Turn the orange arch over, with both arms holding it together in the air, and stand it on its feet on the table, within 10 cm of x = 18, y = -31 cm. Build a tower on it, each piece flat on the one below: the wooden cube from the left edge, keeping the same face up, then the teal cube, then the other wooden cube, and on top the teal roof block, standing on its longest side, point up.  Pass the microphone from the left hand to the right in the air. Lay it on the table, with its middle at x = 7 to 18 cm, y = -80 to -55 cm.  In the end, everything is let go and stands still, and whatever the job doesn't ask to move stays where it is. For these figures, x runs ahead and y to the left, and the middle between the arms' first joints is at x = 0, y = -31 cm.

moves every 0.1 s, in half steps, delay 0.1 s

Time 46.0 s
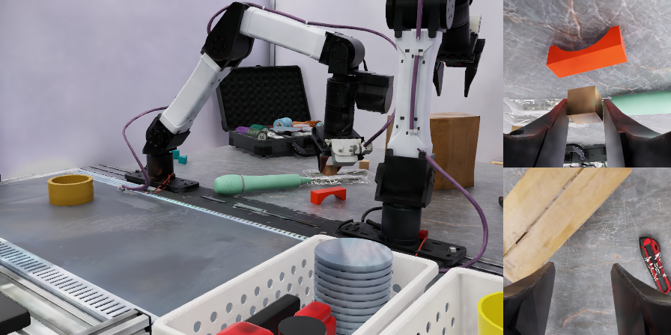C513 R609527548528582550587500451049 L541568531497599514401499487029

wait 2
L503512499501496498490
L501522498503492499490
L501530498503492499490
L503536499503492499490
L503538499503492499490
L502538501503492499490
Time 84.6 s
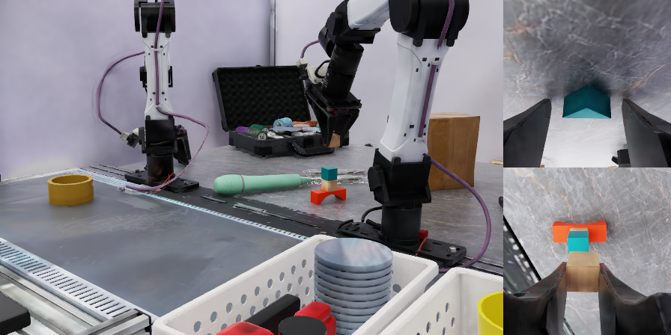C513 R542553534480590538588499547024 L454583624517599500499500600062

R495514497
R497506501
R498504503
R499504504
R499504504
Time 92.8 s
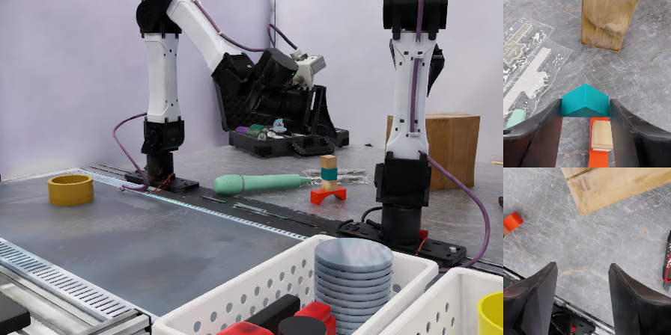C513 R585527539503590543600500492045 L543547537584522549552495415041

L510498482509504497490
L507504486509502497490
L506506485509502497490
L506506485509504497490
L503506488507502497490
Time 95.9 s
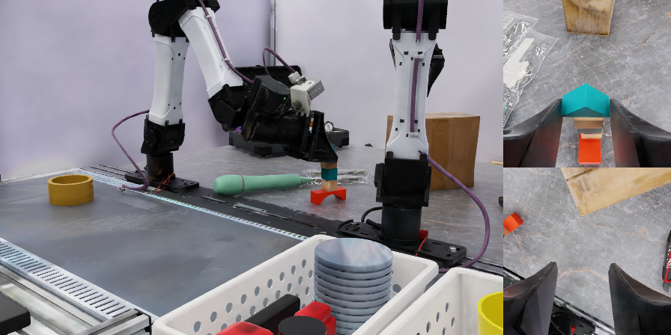C513 R585527539503590543600500492045 L542558532587517547547500412041

hold
hold
hold
hold
hold
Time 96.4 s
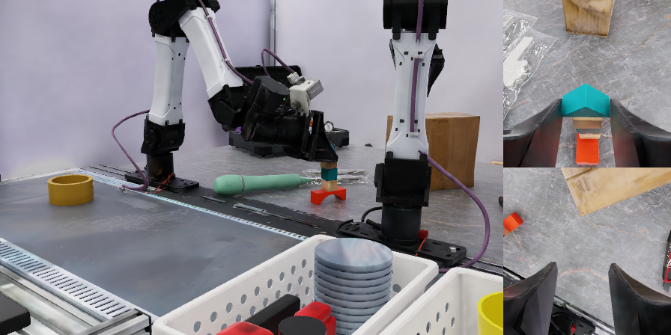C513 R585527539503590543600500492045 L542558532587517547548497412041

hold
L501496498500500500523
L501496498500502500523
L501494498500502500522
L501494498
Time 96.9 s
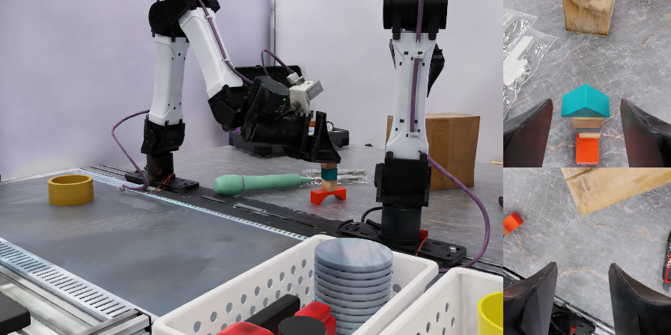C513 R585527539503590543600500492045 L542558532587517547548497412062

L501494498
L501492498
L478480485
L454468471
L456466475
L449454475496496495500
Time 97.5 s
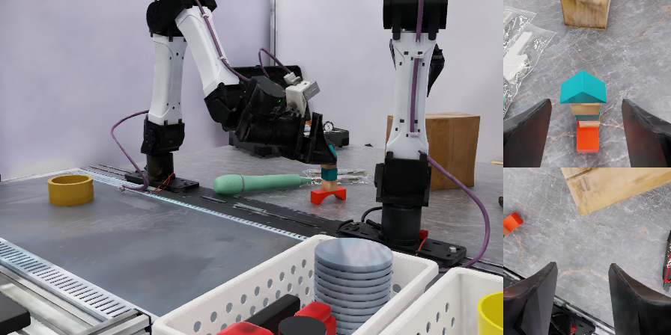C513 R585527539503590543600500492045 L537557527588518543544499410062

L444454484498492496500
L452466492499490497500
L442490514495494511500
L439516548490496525500
L445522557491496528500
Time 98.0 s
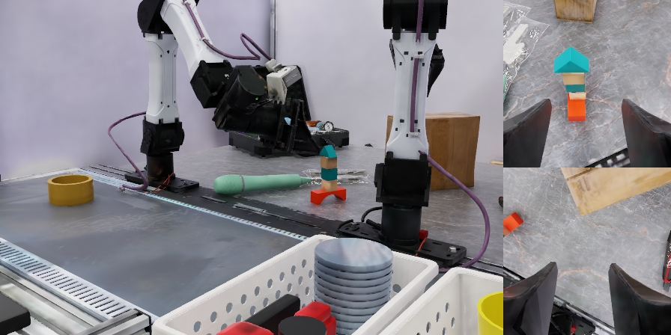C513 R585527539503590543600500492045 L528552524588521543545498411062

L437530554486500534500
L430546557485500540500
L438550552489500538500
L429556558488502543500
L423562561488504547500
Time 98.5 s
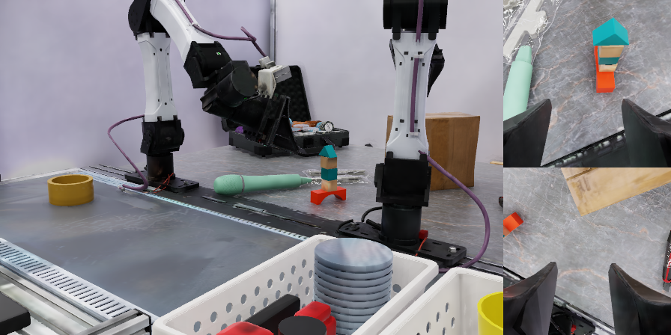C513 R585527539503590543600500492045 L519554530583540539544496410062

L430558554491504542500
L428556553488504543500
L431556545489504541500
L430558547491504542500
L444546537495502533500
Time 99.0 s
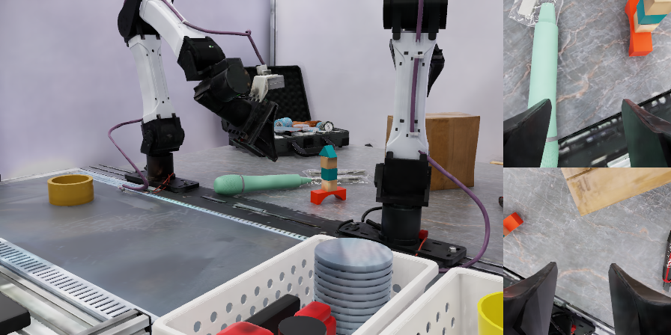C513 R585527539503590543600500492045 L509560538574560532543496410062

L450544531496504531500
L454542529498504528500
L456540533499504526500
L458536530500504524500
L463532526502504523500
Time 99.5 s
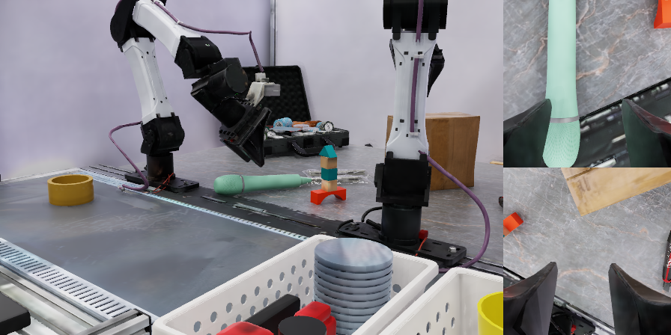C513 R585527539503590543600500492045 L503564542567569528542496409062

L466532525503504521500
L466532525501504520500
L466530525501504520500
L467528524500502517500
L473526518503502514500
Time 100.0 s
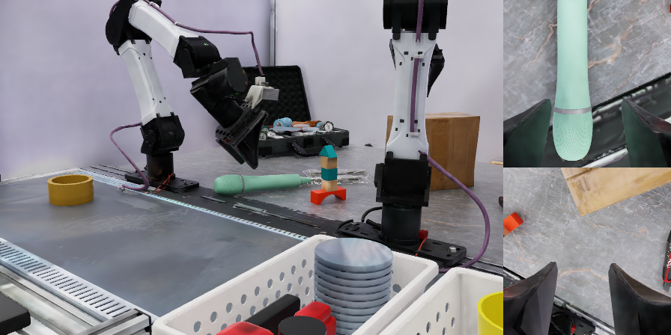C513 R585527539503590543600500492045 L500565544562574525541496409062

L476526518504502512500
L480524515505502511500
L483522515505502511500
L484520516505500511500
L484520516506500509500
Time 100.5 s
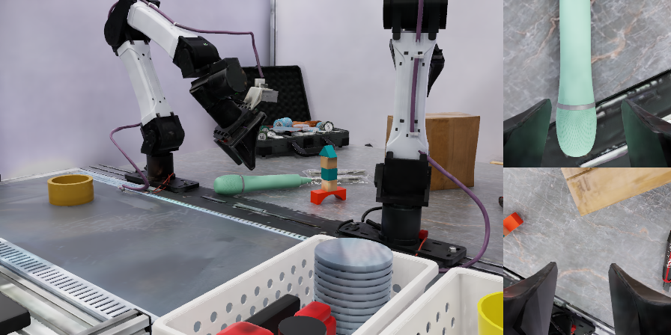C513 R585527539503590543600500492045 L499566544561575525541497409062

L485518514504500508500
L490512508504502505500
L495504504
hold
hold
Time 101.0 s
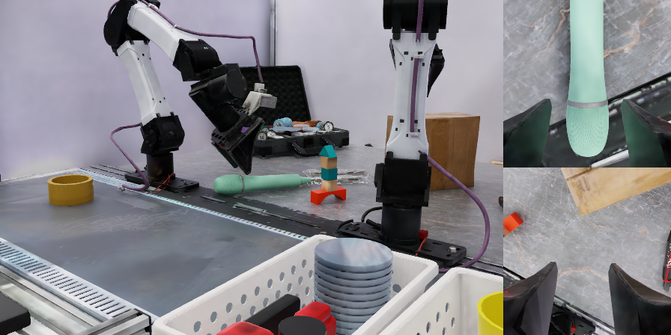C513 R585527539503590543600500492045 L497568546558577526540501408062

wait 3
L508516503
L515530506
L518540505
L523538498
L526530491496502495500
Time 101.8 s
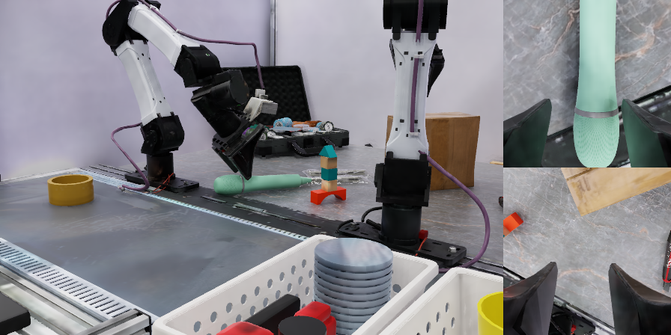C513 R585527539503590543600500492045 L497574549556578529541503409062

L525522488494502494500
L522516488494502494500
L521516490496502495500
L520516492496500495500
L519518493
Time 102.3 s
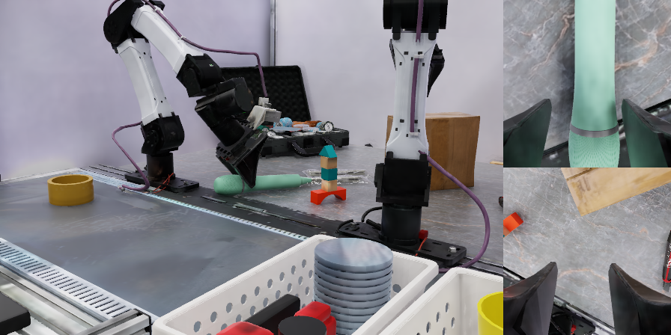C513 R585527539503590543600500492045 L499577549557577528541502409062

L514514493
L513508492
L512504489
L511502491
L507502493
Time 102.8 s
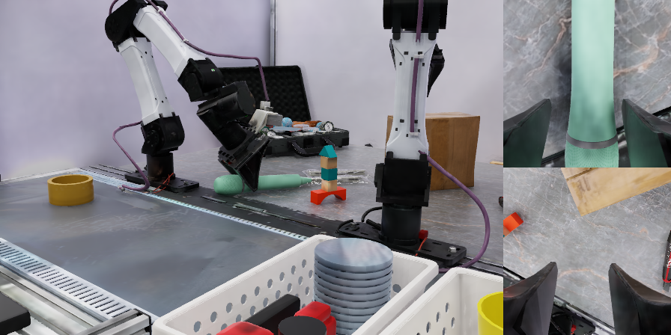C513 R585527539503590543600500492045 L501579549558577527541501409062

L507502493
L506502494
L505502496
hold
hold
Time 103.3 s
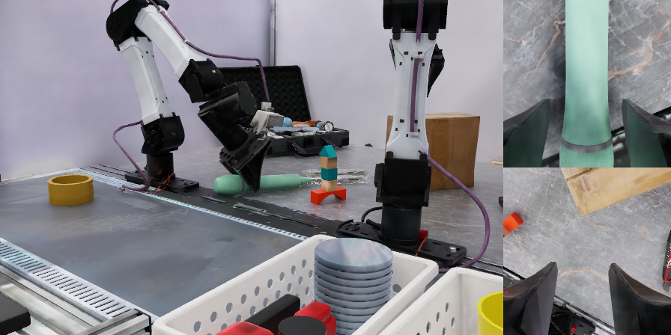C513 R585527539503590543600500492045 L502579548559576526541500409062

hold
hold
hold
R498500518500504510537 L499500502502500501460
R497498537502510518537 L497500501502500501460
